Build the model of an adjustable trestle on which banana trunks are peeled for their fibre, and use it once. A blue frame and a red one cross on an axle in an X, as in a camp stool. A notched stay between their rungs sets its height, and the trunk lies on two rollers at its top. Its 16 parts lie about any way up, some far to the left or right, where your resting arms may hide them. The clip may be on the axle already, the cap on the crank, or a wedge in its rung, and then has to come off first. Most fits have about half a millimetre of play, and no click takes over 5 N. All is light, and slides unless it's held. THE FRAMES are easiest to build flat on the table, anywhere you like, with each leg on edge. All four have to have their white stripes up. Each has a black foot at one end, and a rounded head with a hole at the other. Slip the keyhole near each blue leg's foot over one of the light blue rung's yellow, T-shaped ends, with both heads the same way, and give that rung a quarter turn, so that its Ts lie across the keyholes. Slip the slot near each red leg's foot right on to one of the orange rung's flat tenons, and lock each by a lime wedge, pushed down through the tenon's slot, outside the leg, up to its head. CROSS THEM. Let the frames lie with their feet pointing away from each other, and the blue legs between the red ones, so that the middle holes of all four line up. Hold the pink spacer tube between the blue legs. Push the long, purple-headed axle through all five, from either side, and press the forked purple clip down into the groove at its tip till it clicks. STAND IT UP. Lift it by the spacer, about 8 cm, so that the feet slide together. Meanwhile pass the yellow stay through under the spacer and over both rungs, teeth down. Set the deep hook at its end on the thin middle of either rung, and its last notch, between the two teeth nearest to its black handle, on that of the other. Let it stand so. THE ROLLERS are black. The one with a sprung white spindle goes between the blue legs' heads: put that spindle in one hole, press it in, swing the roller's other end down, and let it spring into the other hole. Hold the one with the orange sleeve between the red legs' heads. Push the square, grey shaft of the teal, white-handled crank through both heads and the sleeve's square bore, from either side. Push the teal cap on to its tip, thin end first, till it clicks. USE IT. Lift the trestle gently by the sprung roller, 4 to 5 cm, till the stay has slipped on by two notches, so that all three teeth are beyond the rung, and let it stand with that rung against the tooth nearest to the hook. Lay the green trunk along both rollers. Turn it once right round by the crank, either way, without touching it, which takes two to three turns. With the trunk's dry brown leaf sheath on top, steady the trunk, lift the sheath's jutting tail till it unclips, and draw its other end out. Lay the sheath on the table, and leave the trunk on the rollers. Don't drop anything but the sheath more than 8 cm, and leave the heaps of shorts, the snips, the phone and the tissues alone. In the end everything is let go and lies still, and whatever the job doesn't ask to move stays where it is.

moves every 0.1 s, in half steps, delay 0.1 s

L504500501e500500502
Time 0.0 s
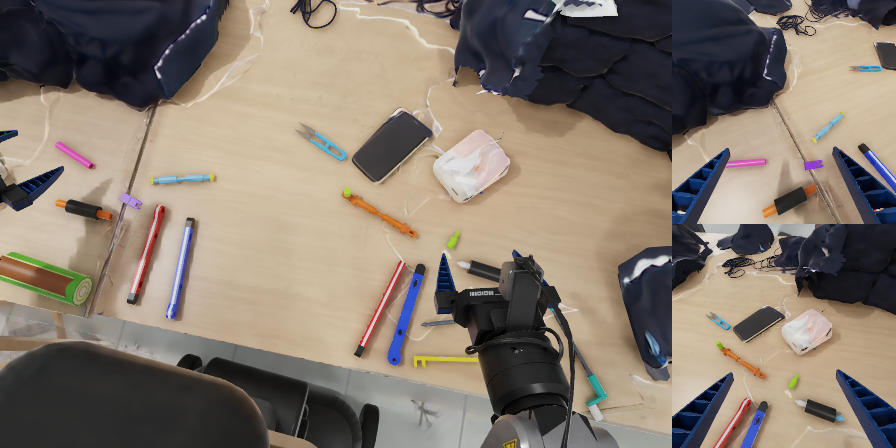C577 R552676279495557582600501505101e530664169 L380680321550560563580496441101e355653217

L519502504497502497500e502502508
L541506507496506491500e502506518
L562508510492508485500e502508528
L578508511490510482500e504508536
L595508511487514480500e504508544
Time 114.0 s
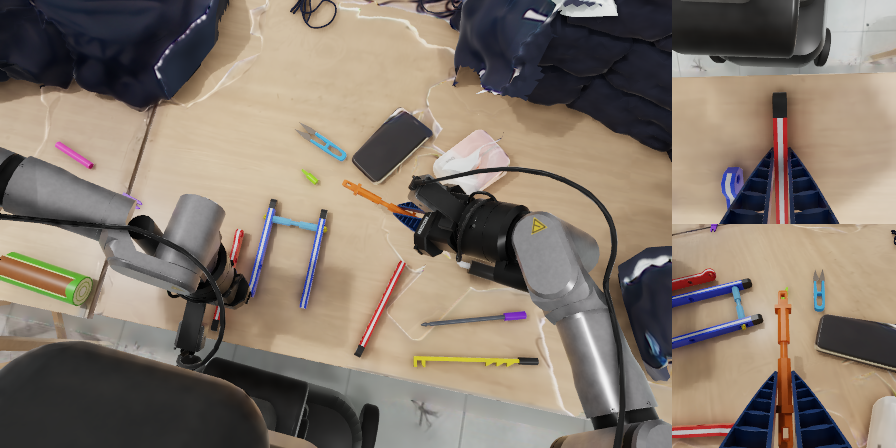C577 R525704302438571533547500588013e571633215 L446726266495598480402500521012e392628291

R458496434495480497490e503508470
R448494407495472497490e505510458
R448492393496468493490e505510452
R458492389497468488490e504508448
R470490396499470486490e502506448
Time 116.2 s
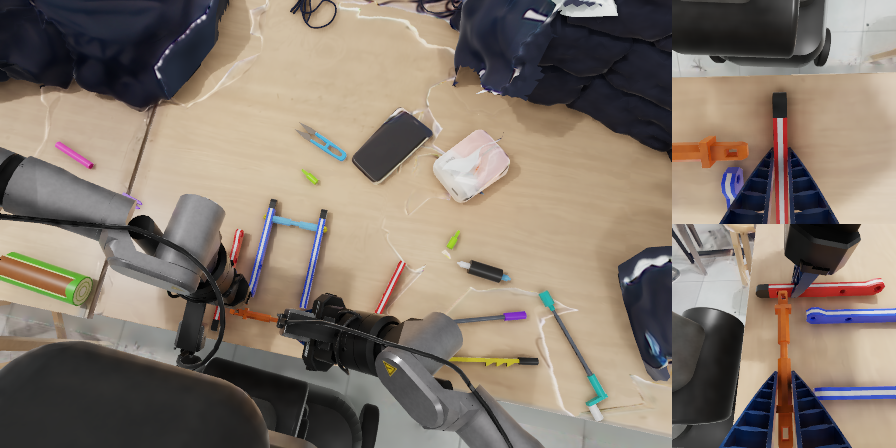C577 R477719254431571514520500598013e564649194 L446726266495598480402500521012e392628291

hold
hold
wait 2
R498504500
R498510500
R498510500
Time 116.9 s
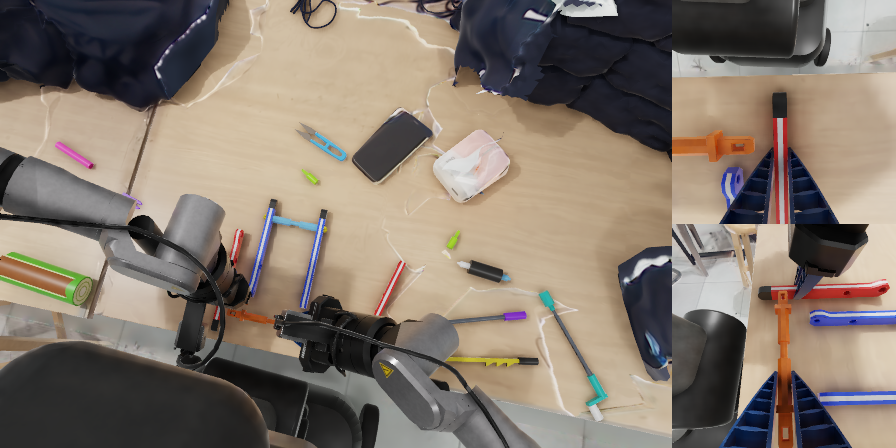C577 R477720254431571514520500598013e563649194 L446726266495598480402500521012e392628291

R498510500
R498510500
R498510500
R498506500
R498506500
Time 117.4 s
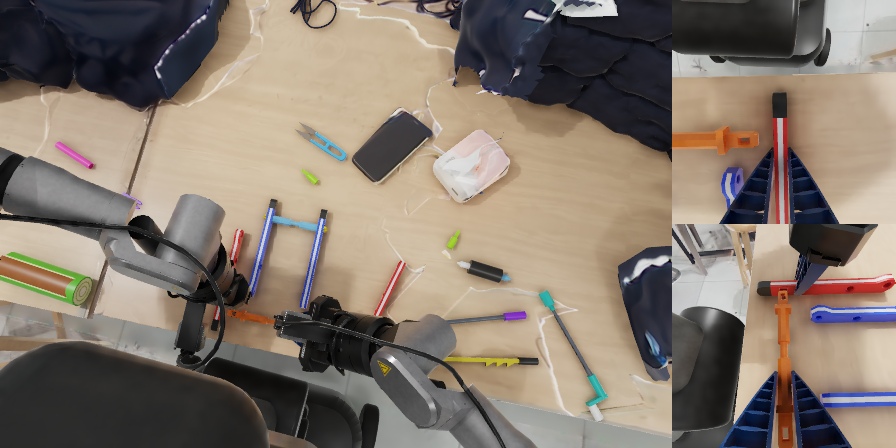C577 R476722254431571514520500598013e562650194 L446726266495598480402500521012e392628291

R498508500
R498508500
R498508500
R498510500
R498510500
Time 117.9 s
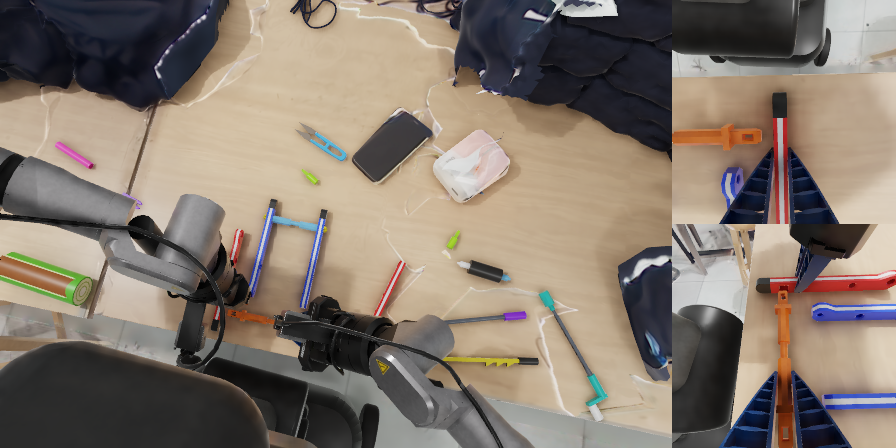C577 R476724254431571514520500598013e562651194 L446726266495598480402500521012e392628291

R498508500
R498504500
hold
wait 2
L504502499
L508502498
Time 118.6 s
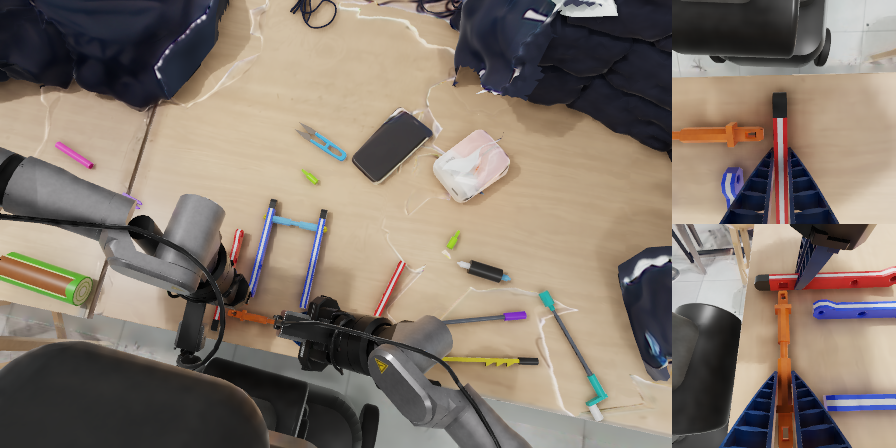C577 R476725254431571514520500598013e561652194 L447726266496598480402500521012e393628291

L506502499
L506500501
L508500500500498498490
L508500500
L508502500
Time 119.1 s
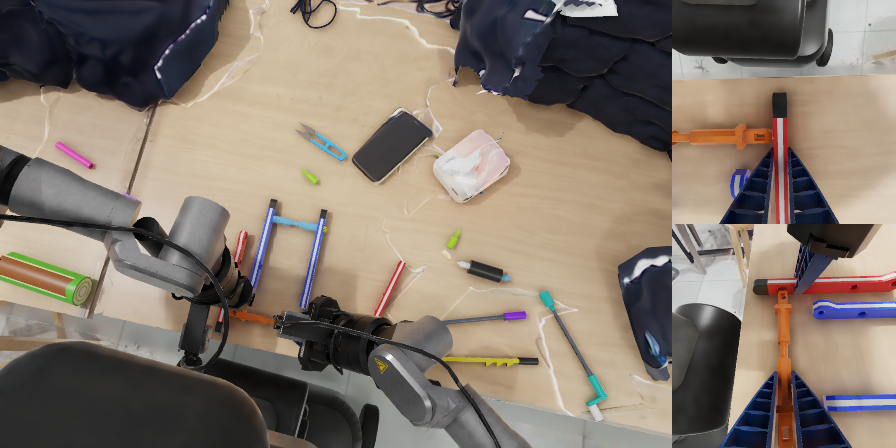C577 R476725254431571514520500598013e561652194 L448726266496598480402501521012e394628291

L508502498
L508500498
L506500501
L508500500
L508500498e513492505
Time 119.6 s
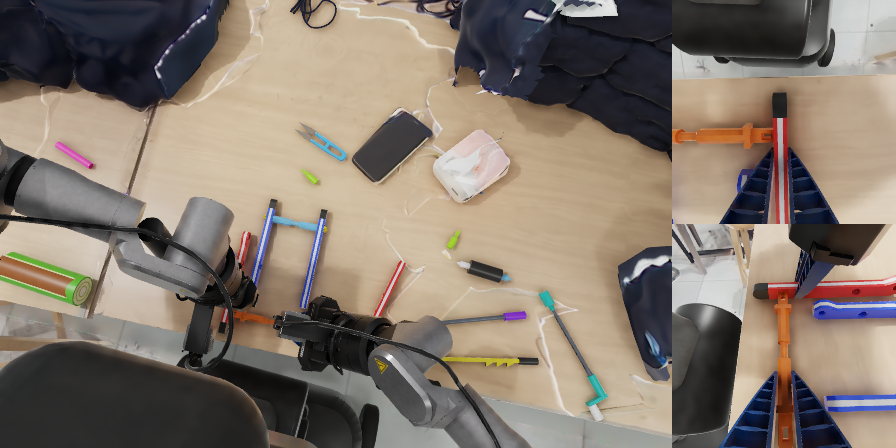C577 R476725254431571514520500598013e561652194 L450726265496598479402501521012e395629291

L510500498e515492505
L508500500
L508502500
L508502498
L508500498
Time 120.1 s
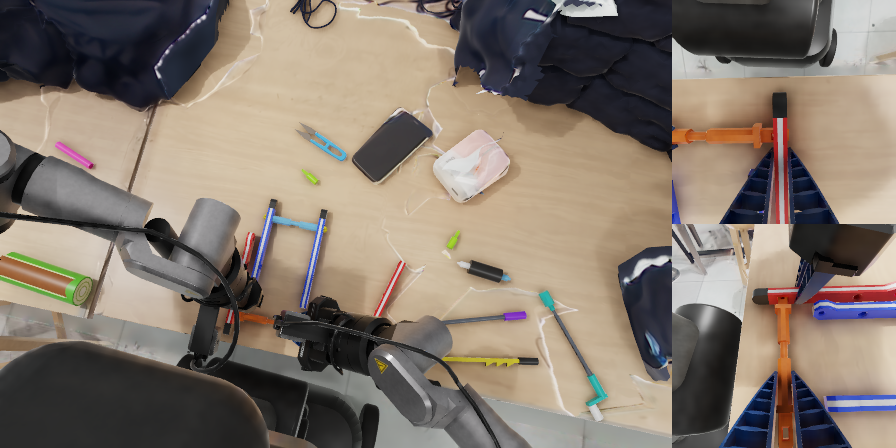C577 R476725254431571514520500598013e561652194 L452726265496598479402501521012e398628292

L508500498
L508500500
L510500500
L508500500
L508500500
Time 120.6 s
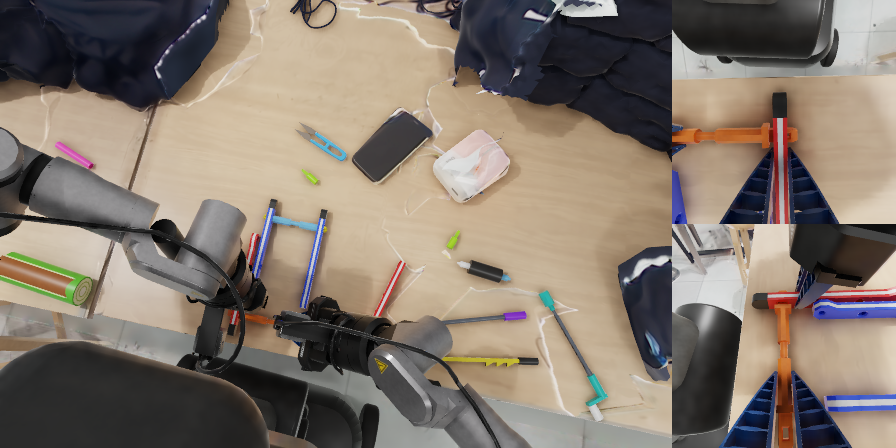C577 R476725254431571514520500598013e561652194 L454726264497598479402501521012e400629292

L508500500
L508500498
hold
hold
hold
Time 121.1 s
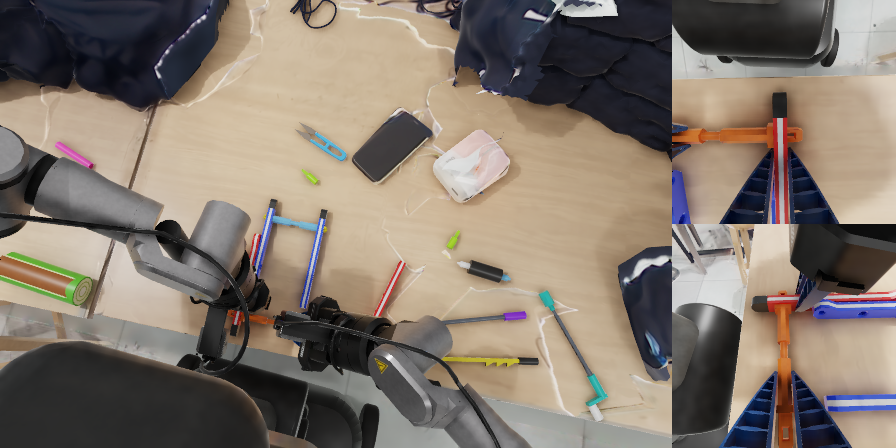C577 R476725254431571514520500598013e561652194 L455726264496598480402500520012e401629292

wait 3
R500500500 L502500500
R500502500 L502502500
R500502500500500500514 L502502500500500500514
R500502500500500500512 L502502500500500500507
R498502500500500500509
R500502498 L495502503
L495502503
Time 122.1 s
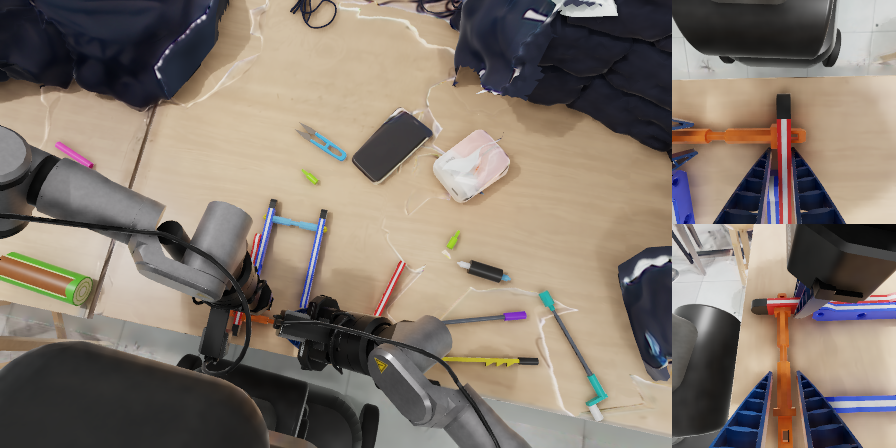C577 R475725255431571515521500598024e561652194 L456726264497598479402501520018e401629292

L497502503
L497500503
R501458498 L498456500
R501414498 L498414500
R501436506 L504438507
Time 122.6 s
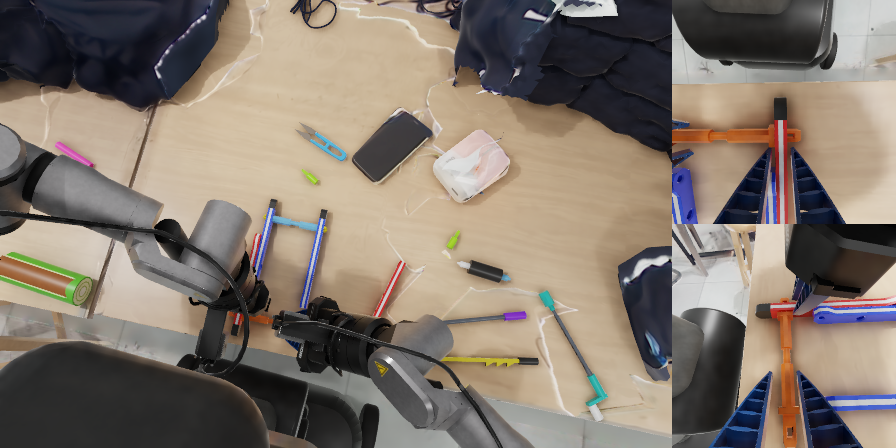C577 R475717254431571514521502598024e562650194 L455718263496598479402500520018e401627292

R501480506 L502480508
L499496504
L499498504
L499498504
L499498504
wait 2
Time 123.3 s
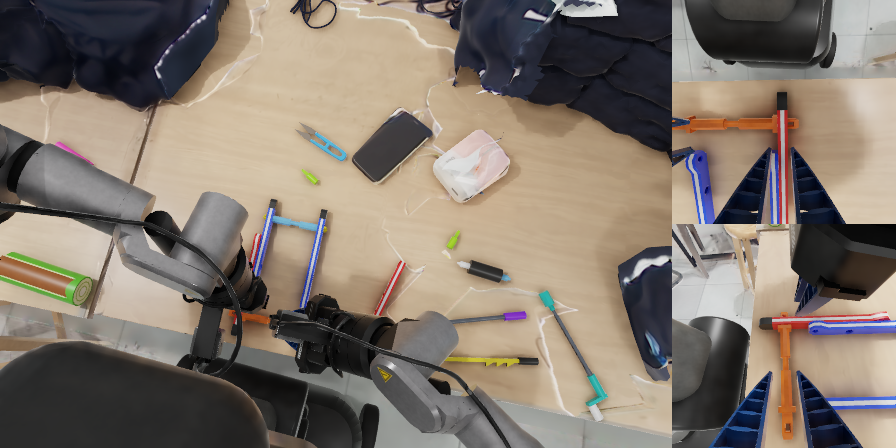C577 R475714254431571514520500598024e565648196 L456716264496598479402500520018e400623293

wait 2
R500496500502496500500e504496507
R497486497505482497500e510488526
R494476491510466491500e518478551
R498468490517454486500e523464571
R507466488519446483500e525450580
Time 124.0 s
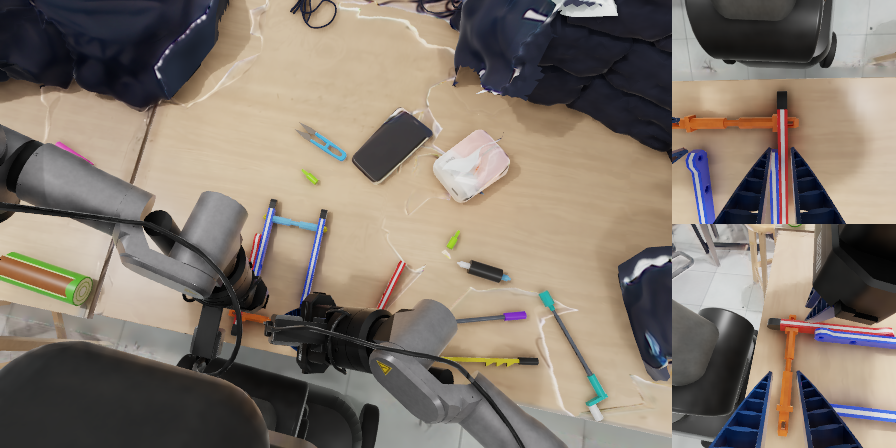C577 R475711253433574507503494600024e567644202 L456715264496598480402500520018e400623293

R521466485518444479500e522440579
R534470488517448477500e519436572
R537472489514454480500e514438558
R535478492510466483500e510448543
R524488497507480488500e506466525
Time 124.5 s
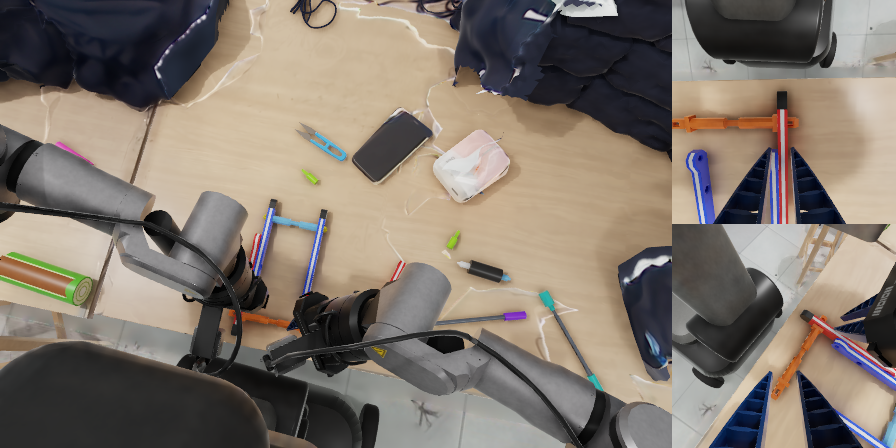C577 R482703249447584490458484589024e571631218 L456715264496598480402500520018e400623293

R510496498503492495500e500486510
hold
hold
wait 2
R504504499500494498500e499498506
R520518499504482491500e498488517
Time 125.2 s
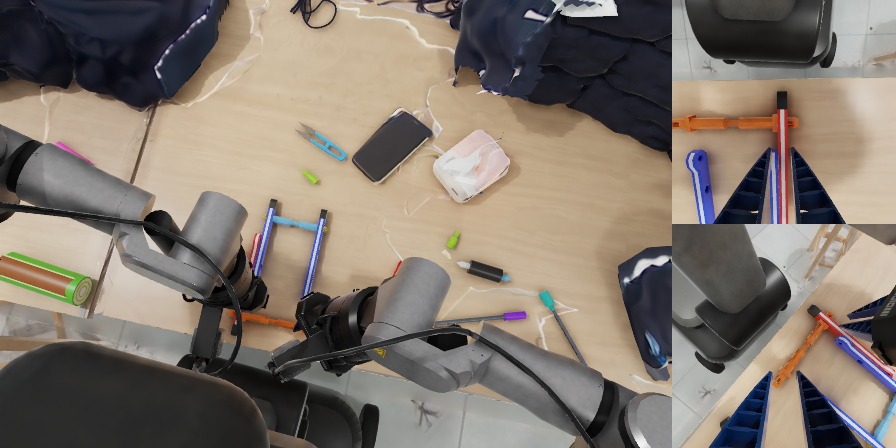C577 R484702249452587488450484585024e572626222 L456715264496598480402500520018e400623293

R544534504509470484500e495476532
R569542507509460477500e495464540
R590542514510454471500e492454545
R603536521509454469500e490450543
R602528525507458470500e490452537
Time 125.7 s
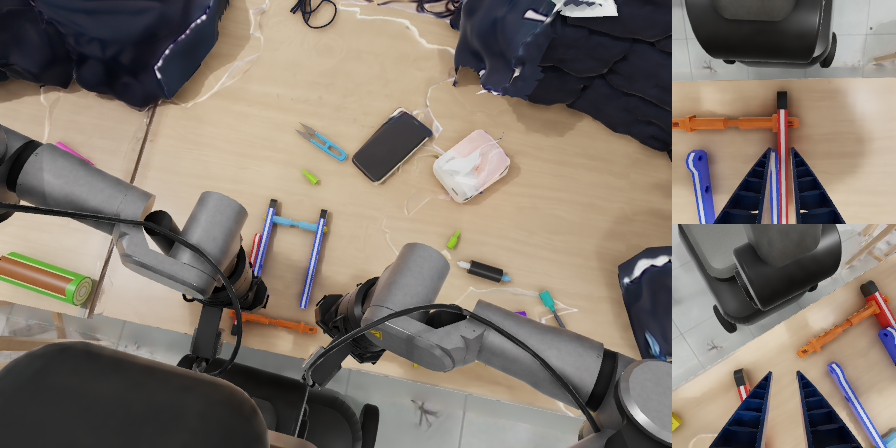C577 R502712250476595482420491559024e570618230 L456715264496598480402500520018e400623293

R590518524504468474500e490460529
R557508517505482485500e493474516
R525502509503494493500e497488507
R507500503
hold
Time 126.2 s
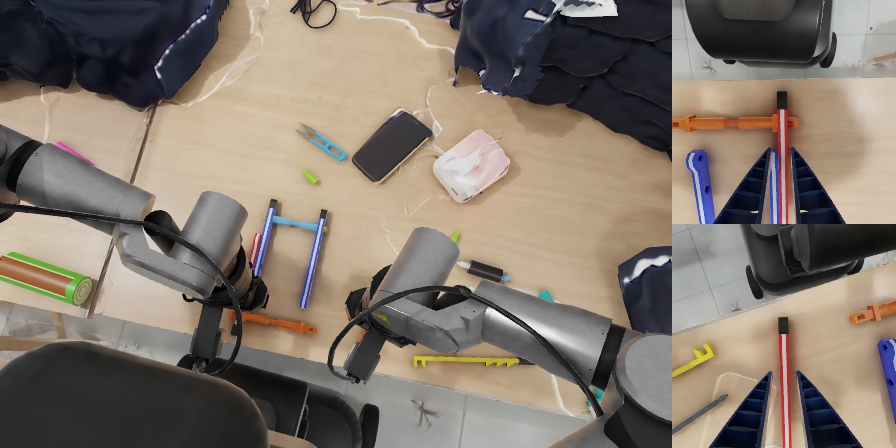C577 R515714253491598482411500546024e569612235 L456715264496598480402500520018e400623293

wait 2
R500512500500500500505
R500524500500500500505
R500532498
R500532498
R500528498
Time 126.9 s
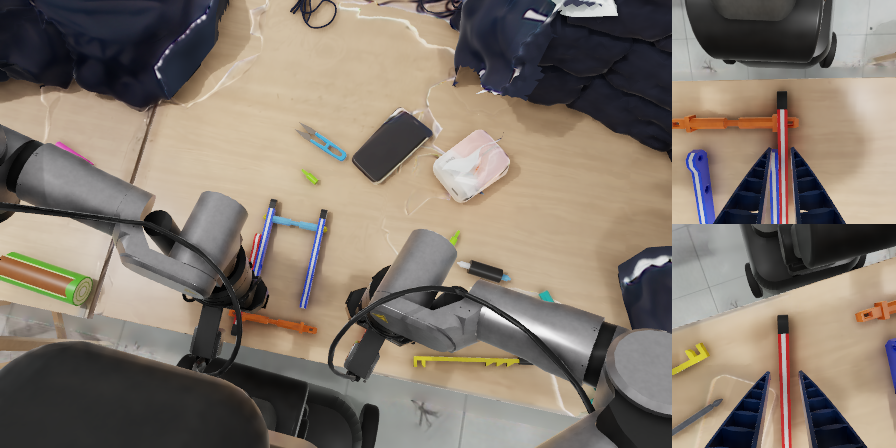C577 R515719254491598482411500546028e568615235 L456715264496598480402500520018e400623293

R500526498
R500530498
R499530496
R499522496
R500510498498500500471
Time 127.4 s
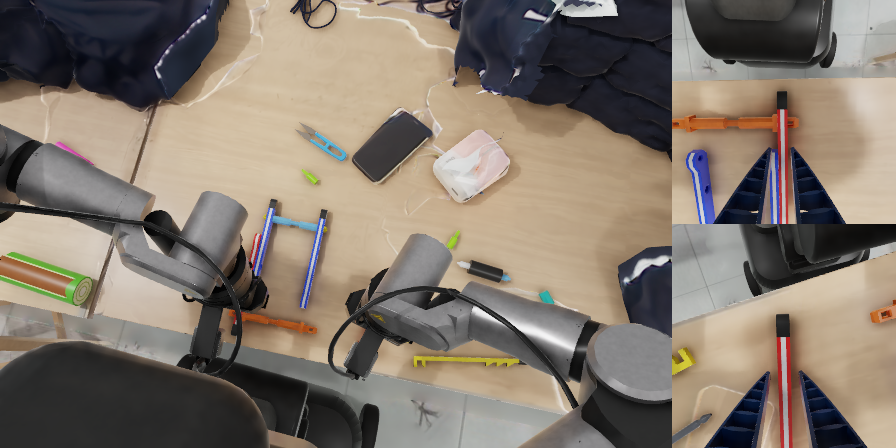C577 R515726254491598482411500546028e567618236 L456715264496598480402500520018e400623293

R500504500500500500471
R498502499500500500485
R498502499500500500489
R498502499500500500489
R498502499500500500489
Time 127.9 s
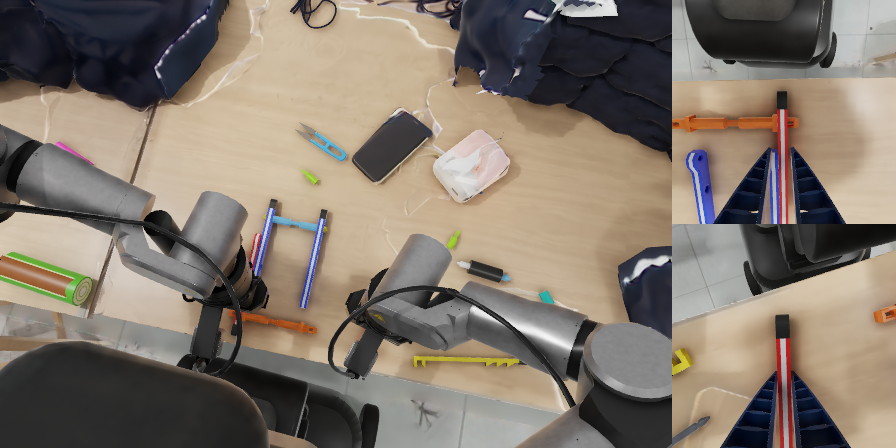C577 R515726254491598482411500546012e567618236 L456715264496598480402501520018e400623293

R498454499
R498406499
R500430510
R500478510
hold
hold
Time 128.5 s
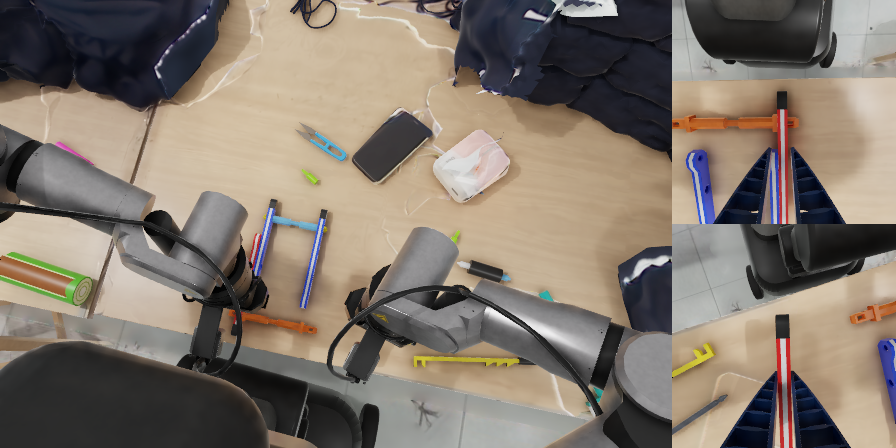C577 R515714253491598482411500546012e569612235 L456715264496598480402501520018e399624293

L503500495498498499500e496504499
L510504483495490495500e487516495
L521508468487478489500e473532488
L531510456482466484500e459546481
L536510453477456483500e448556471
L538506450473450480500e440562461
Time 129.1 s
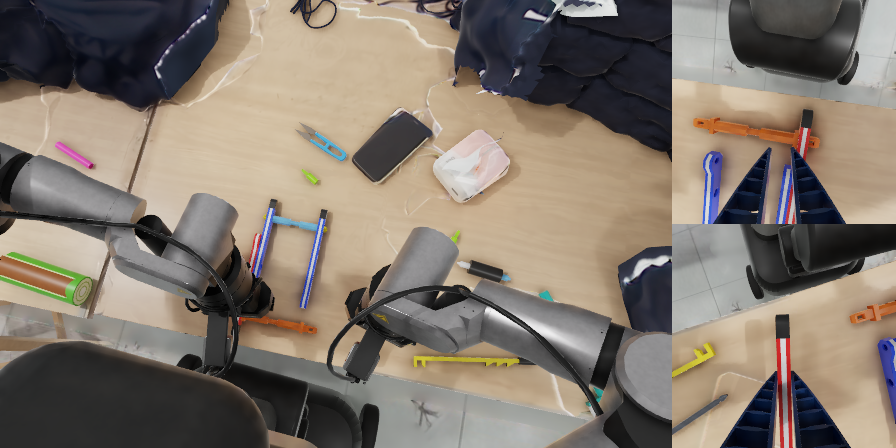C577 R515714253491598482411500546012e569612235 L462717256513594469401512496018e392631288

L540502458471442480500e431564448
L534500468469436483500e428564439
L528500481469434483500e426558429
L517502494470432486500e426550421
L503502503471432490500e429540416
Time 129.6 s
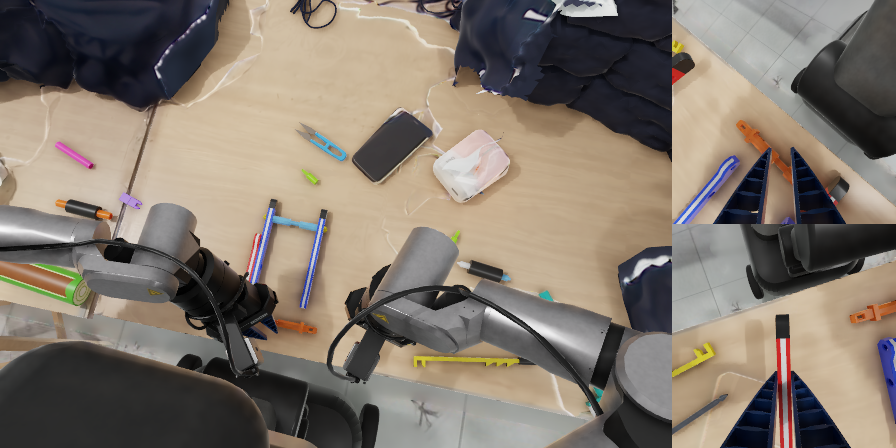C577 R515714253491598482411500546012e569612235 L471716251548580464423519439018e375645273

L492504510472434492500e433528413
L481508517474438496500e439518416
L472510519479444497500e447510420
L467510518481452498500e455502428
L468512514486462501500e466498442
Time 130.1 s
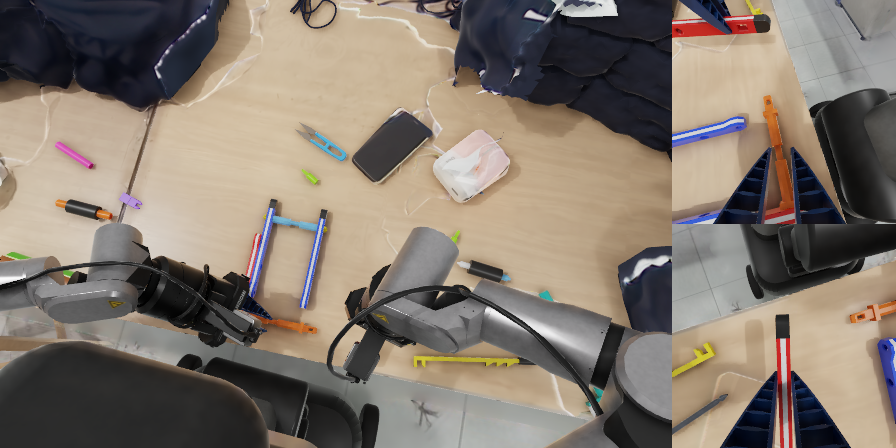C577 R515714253491598482411500546012e569612235 L466718256567571480467505406018e360650255

L476510512490472500500e476498458
L484506504494484499500e486498475
L492504502496494501500e493498489
L498500500
hold
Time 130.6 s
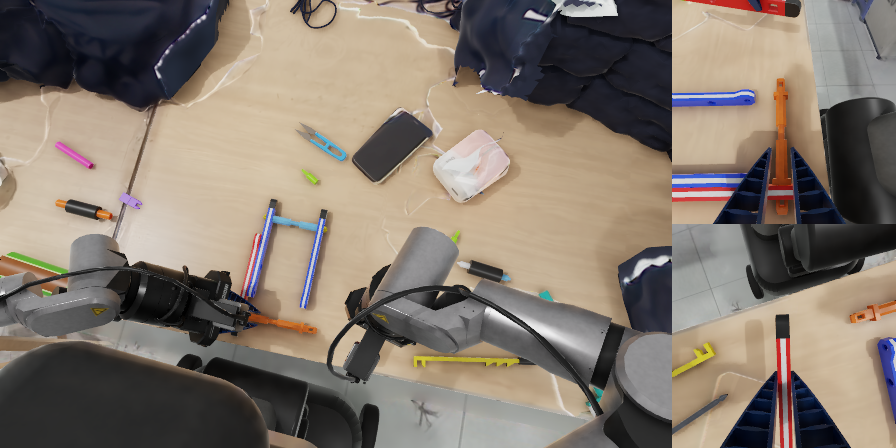C577 R515714253491598482411500546012e569612235 L463719257569571485479500402018e356650248

hold
hold
R490508502500494500490e492510510
R465526508500482500490e474534531
R430546510499472502490e451560553
R405554508499466504490e434574559
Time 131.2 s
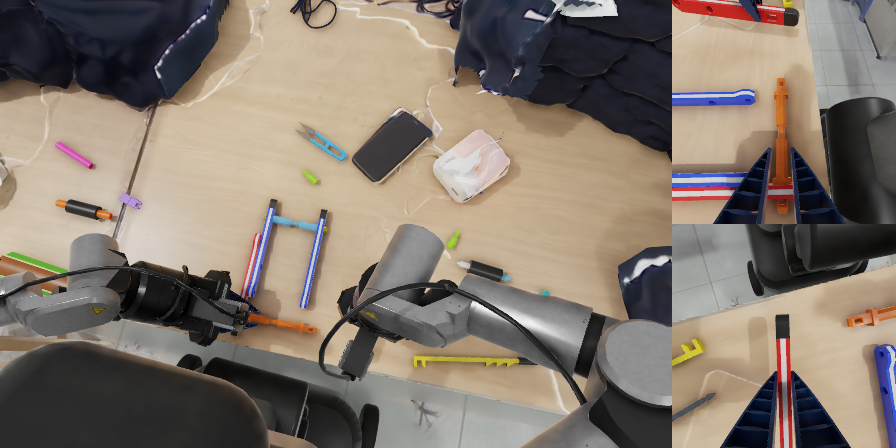C577 R510718255493598482407500538012e566616238 L463719257569571485479500402018e356650248

R404548504501468504490e431570549
R430530498499480502490e450548530
R468514495499492502490e478522511
R493506497
hold
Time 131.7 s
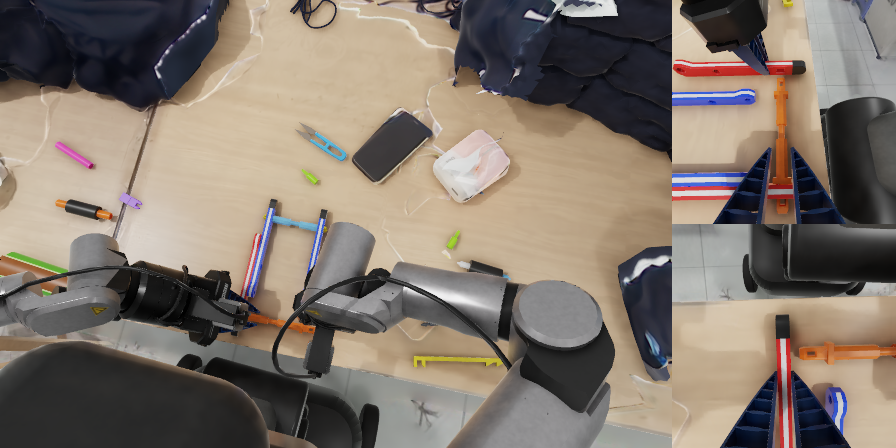C577 R495725256494598481402498520012e554627247 L463719257569571485479500402018e356650248

R499502496
R499502496
R499502496
hold
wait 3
L500506498500500500512
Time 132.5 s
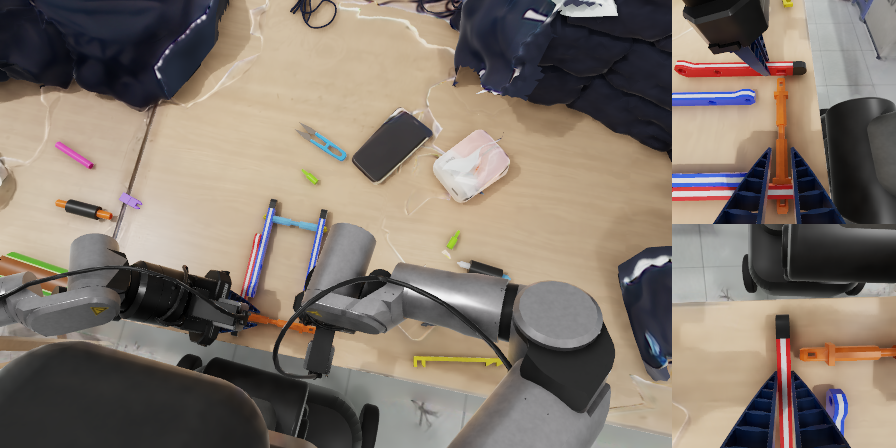C577 R495726256494598481402498520012e554628247 L463719257569571485479500402018e356650248

L500512500500500500512
L500514498500500500507
L499512496
L499510496
L499510496
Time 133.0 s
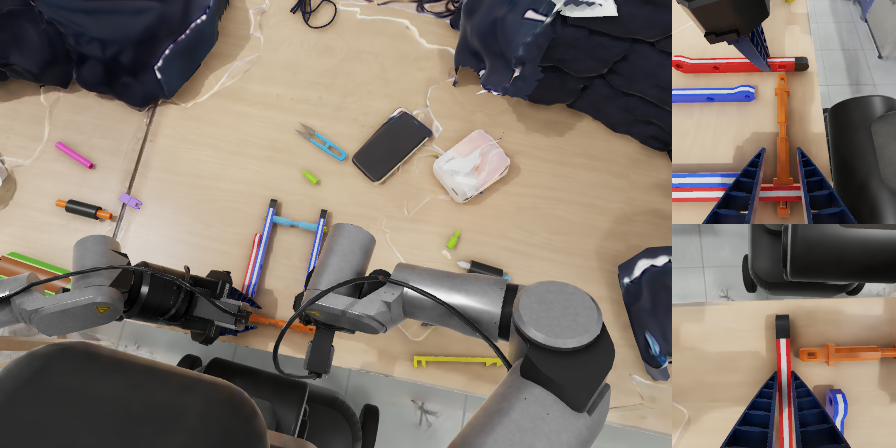C577 R495726256494598481402498520012e554628247 L463722258569571486480500402030e357651247

L501510496
L501508496
L500508498
L500510498
L500510498
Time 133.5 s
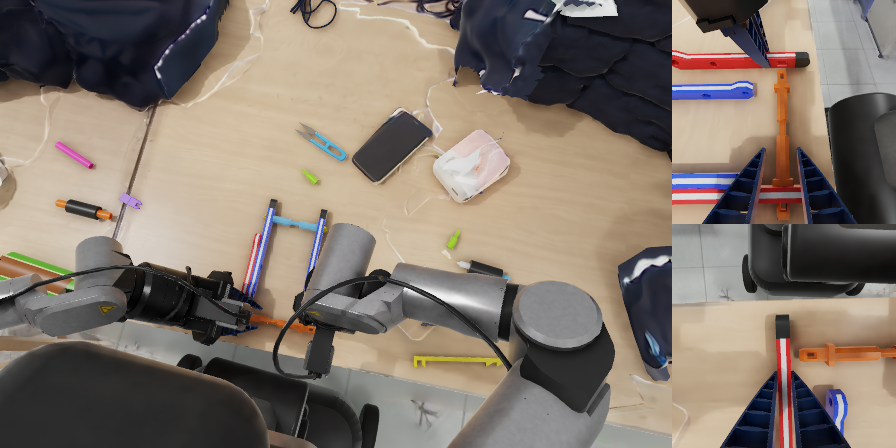C577 R495726256494598481402498520012e554628247 L463724258569571486480500402030e357651247

L501510496
L500510498
L500510498
L500508498
L501504496500500500469
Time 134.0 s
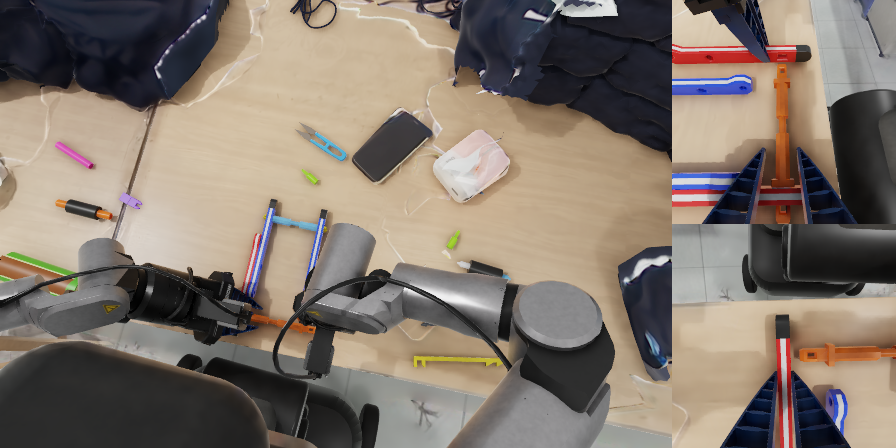C577 R495726256494598481402498520012e554628247 L463726258569571485480500402030e358652247

L501502498500500500469
L501500496500500500484
L499500496500500500487
L499500496500500500488
L500500498500500500488
